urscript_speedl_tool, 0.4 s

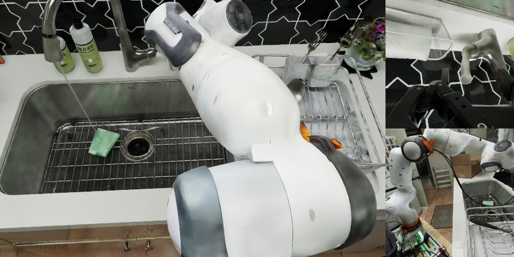R -65 606 679, -45 71 53, -86 -21 -46, 63. Camera 764, -1 84 54, 100 1 0

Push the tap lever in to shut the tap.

speedl(in_tool([0.000, 0.001, 0.000, 0.00, 0.00, 0.00]), a=5)
rq_move(70)
